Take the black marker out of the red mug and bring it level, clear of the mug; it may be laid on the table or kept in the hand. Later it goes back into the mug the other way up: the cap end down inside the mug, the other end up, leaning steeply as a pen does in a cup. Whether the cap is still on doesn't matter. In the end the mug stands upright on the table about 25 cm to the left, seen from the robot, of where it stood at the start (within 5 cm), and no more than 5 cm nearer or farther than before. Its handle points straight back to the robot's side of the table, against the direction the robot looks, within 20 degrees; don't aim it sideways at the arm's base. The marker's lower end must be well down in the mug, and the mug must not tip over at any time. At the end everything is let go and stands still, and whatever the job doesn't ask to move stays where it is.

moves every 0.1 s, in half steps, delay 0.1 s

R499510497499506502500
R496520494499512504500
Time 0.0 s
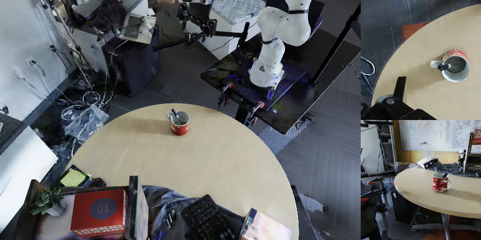C554 R516639451489598517583518448088e622578508

R490546486495528509495
R486568480492540512495
R480598472490556518491
R477616469489566519500
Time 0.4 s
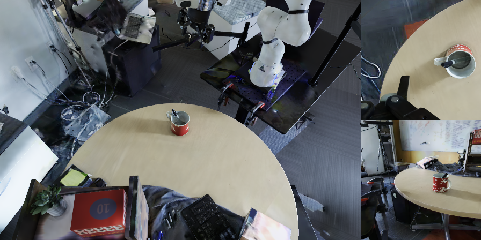C554 R514647449488598515573520434082e621578507

R475628470488574523492
R471632473488578523500
R471632475489580526491
R468630476489580526495
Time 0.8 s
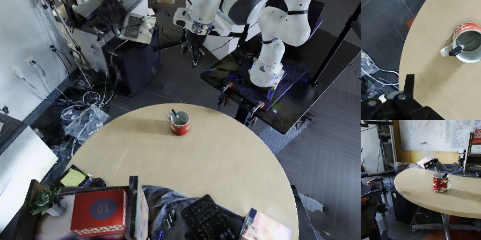C554 R512665443484598514546520413074e618578504

R469628474489580526491
R467628473487578525500
R468628472487578525491
R466630471487578525495
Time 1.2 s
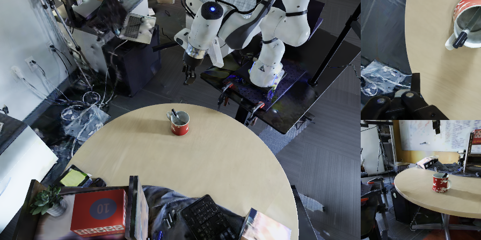C554 R509684438479596515505517402063e611579497

R466630471487580525491
R465630468487580525495
R466618471488572521492
R466606469489564519500
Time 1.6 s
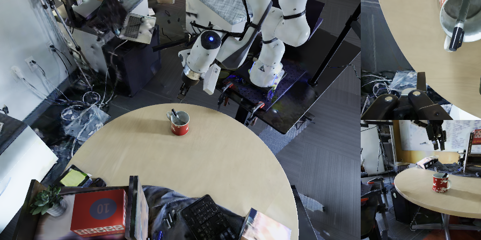C554 R506704434474595519465509407054e601582489

R468576472492548516500
R468552476495536515500
R472526484496522511500
R474508489497512508500
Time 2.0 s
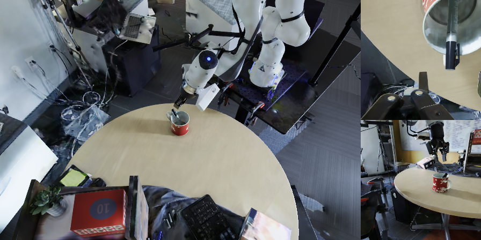C554 R504717431474594521443503418051e593586482

R477496494500506506500
R480492497500502506500
R484494498
R486496497
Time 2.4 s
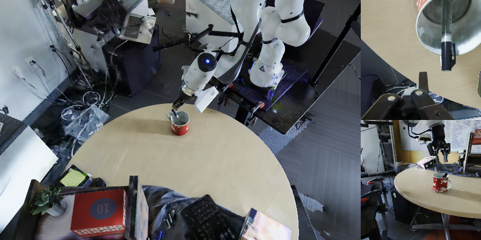C554 R503718431473594521440501420051e592587481

R488498498
R491500497
R494502498
hold
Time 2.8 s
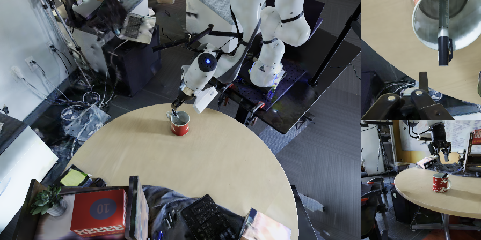C554 R502717430471593522440500420051e592587481

hold
hold
hold
hold
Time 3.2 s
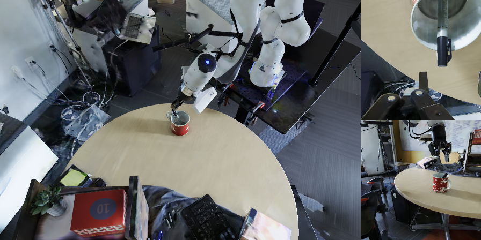C554 R501717430471593522440500420051e591588480

hold
R499506502
R497512503
R490532509500502500500
R485548512
R482564515
R478572515
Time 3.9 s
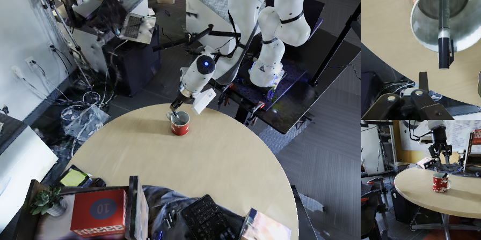C554 R500721432471593522440500420051e589589479

R478566514501502498494
R480556510501502498494
R483540507500502500489
R486528504500502500494
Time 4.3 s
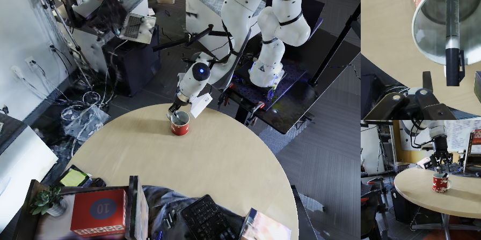C554 R498732434472593523439501421044e584593475

R489516502498502499492
R491510501
R493504502
R497502501
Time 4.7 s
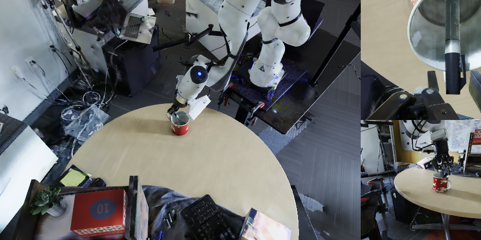C554 R497734434472593523439501421036e582595474

hold
hold
R499500502498500499464
R499500502500500500464
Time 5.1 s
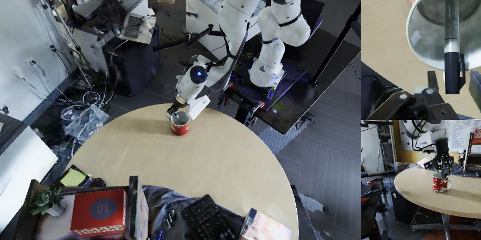C554 R496734434472593522439500421034e582595474

R502500501500500500467
R503500499500500500477
R503500499500500500482
R503500499500500500482
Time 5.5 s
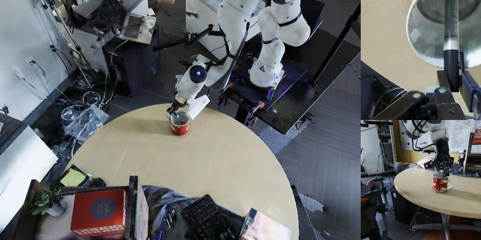C554 R496734435472593522438500421018e582595474

R503500499500498500482
hold
hold
hold
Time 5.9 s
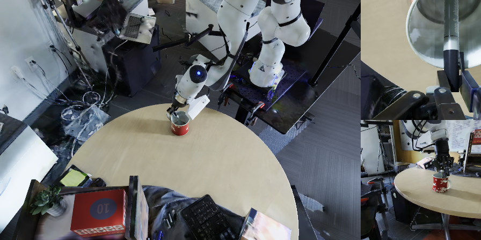C554 R496734435472593522439500421018e582595475

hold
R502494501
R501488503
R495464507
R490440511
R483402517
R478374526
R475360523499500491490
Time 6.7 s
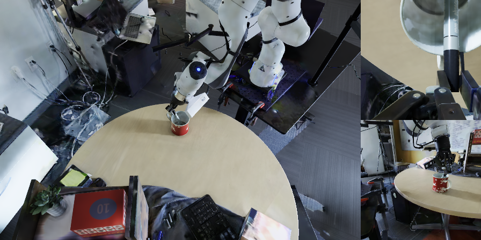C554 R493728434470593521439498421018e584593477

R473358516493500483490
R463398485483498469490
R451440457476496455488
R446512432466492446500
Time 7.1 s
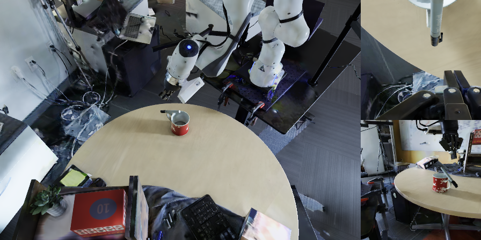C554 R488709435477596516438498421002e587589483

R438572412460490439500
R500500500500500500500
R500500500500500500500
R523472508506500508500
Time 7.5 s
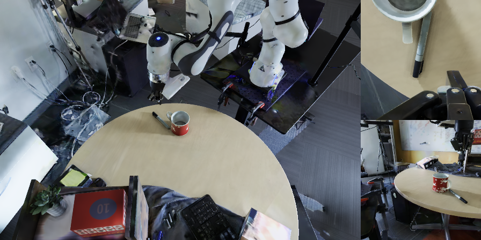C554 R481713429495600503439499421000e578595481

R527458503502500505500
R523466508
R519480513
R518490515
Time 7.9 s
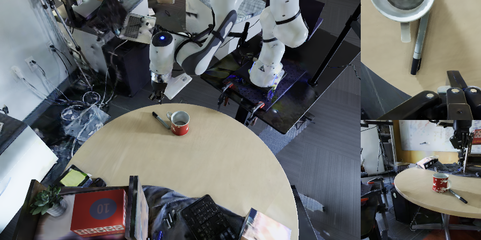C554 R482710428492600504440498420000e580593482

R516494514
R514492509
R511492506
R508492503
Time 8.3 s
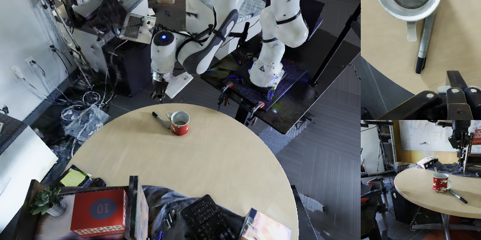C554 R483709430492600505439499421000e581593482

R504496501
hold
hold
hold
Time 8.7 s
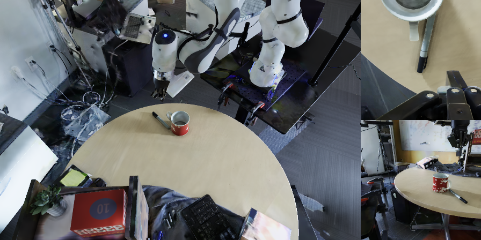C554 R484708430492600505439499421000e582592482

hold
R506506496501494498525
R512510491501486498525
R525520483503466497540
R538528477506448496533
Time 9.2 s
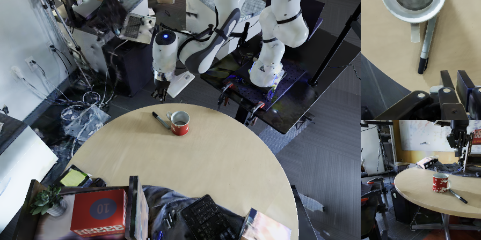C554 R485709430492600505441500419016e582592482

R546536472506434496524
R550542471508426496514
R551544469508420496506
R549544469508418496500
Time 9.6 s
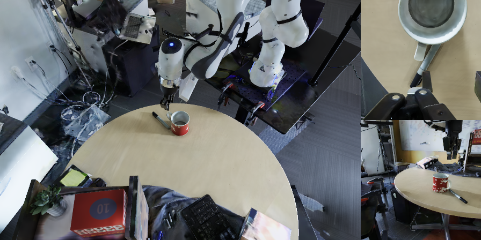C554 R493714426495600507467505406045e583592481

R550544467505416498500
R548544466505416498500
R548546466505416498500
R546546465506416496500
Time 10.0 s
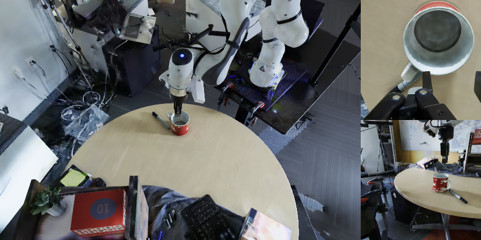C554 R504721422495599510512511401045e584592480

R544546467506420496500
R540546465503422497500
R528538470503438499500
R518532474501452498500
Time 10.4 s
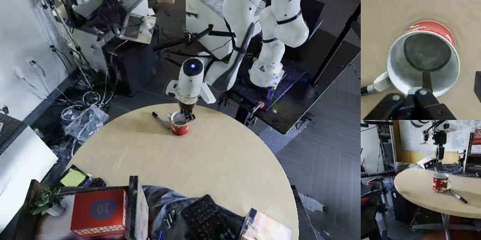C554 R511726419495599512543513411045e584592478

R505520480498468499500
R493514485497480501500
R488510487497486503500
R488508487497490503500
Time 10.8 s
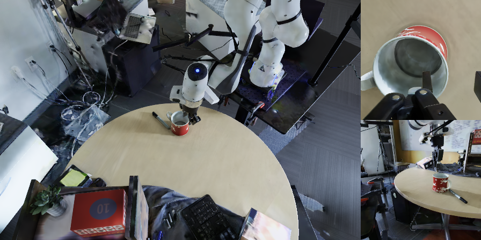C554 R514728417494599513555514418045e584592478

R488510487495492502500
R488510487495492502500
R491510490496494501500
R493508495
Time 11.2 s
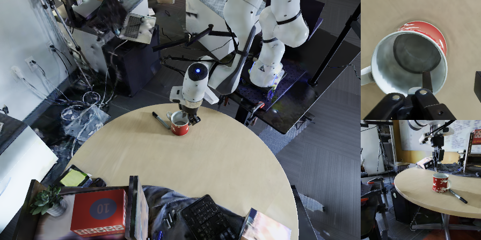C554 R513728416493599512557514419045e584593477

R494504498
R494500498
R496496499
R499496497
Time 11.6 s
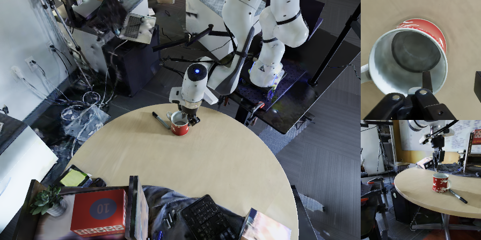C554 R513729416493599511558513420045e583593477

R499496497
R499496497
R498496499
R498498499
hold
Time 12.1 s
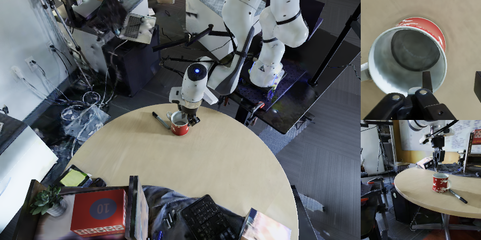C554 R512729416493599510558512420045e582593478

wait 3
R501508503
R501518504
R498540506
R497560508
R494568506501500503495
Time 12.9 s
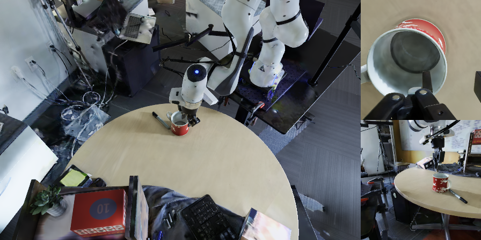C554 R513732416494599511558512420045e581595477

R492570506499500502495
R493556502499502502489
R492542497499504504493
R491526495499504504491
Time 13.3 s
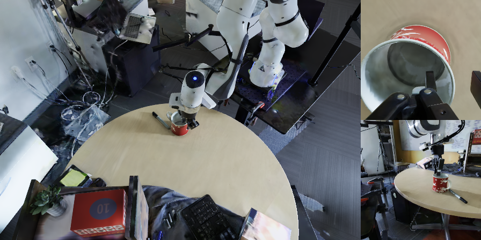C554 R513740418495599511559512420036e577598475

R491516495
R494510494
R494506494
R496504494
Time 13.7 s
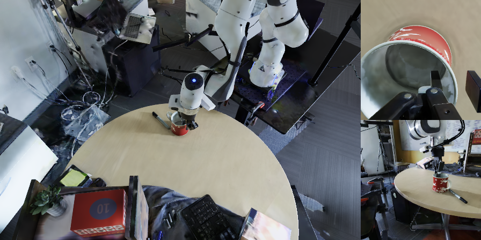C554 R512742418495599511559512420030e576599474

R495504496
R495504496
R497506497
R499504497
hold
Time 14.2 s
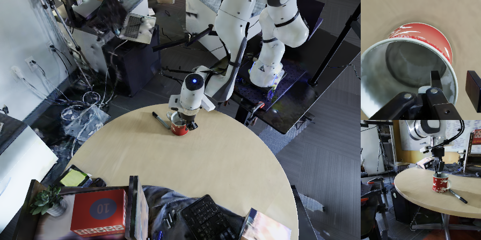C554 R512743417494599511558512420030e576599474

hold
hold
hold
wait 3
R500500500500498500470
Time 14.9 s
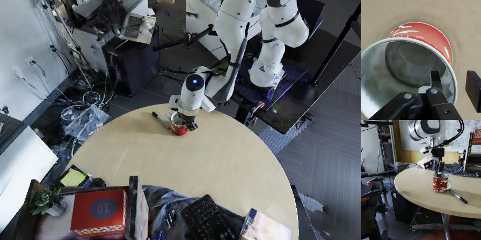C554 R511743417493599511558513419030e576599473

R500500500500498500470
R500500500500500500473
R502500501500500500483
R502500501500500500493
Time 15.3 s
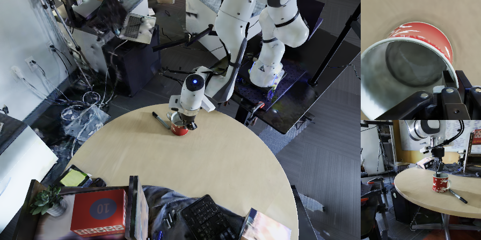C554 R511743417493599511558513419006e576599473

R502500501500500500495
R502500501500500500495
R503500499500500500495
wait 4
R502496501
R502492501
R503480499
R503470499
R508456490500508500495
R513444481500518500495
R523438464501536498495
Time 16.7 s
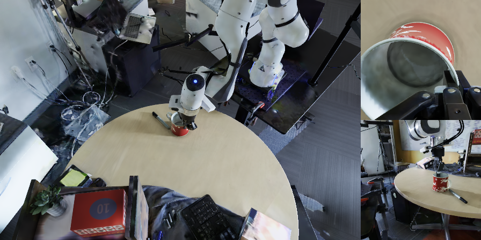C554 R511742416492599510557513419005e577599473

R533436450501550498495
R542444434501566496495
R548454426501576496495
R549466426501582496495
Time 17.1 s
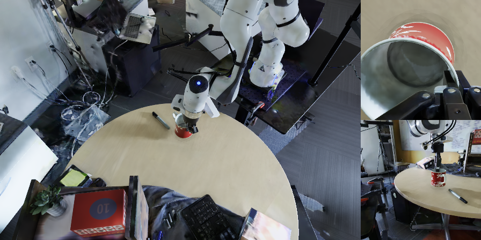C554 R516737408494599511535513407005e580598471

R545476427502584494495
R542484430502586494495
R539490431502588494495
R539492433502588494495
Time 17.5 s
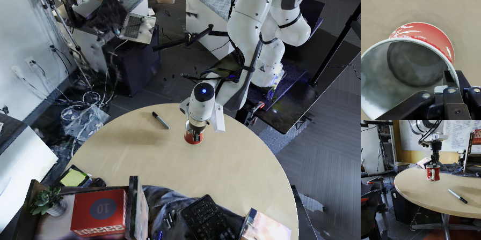C554 R523734397499599512495512401005e583599466

R542492436502586494495
R545492438503586492495
R547492440501586492495
R548500443501586492495
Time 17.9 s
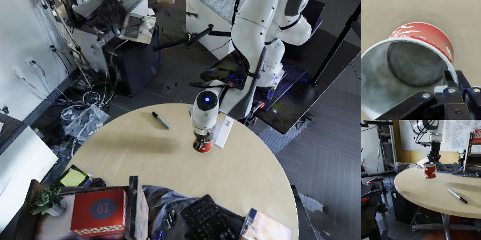C554 R530734386504599510449511415005e585602460

R549508445501584492495
R546520455503572492495
R539528461500562494495
R527530471500544494495
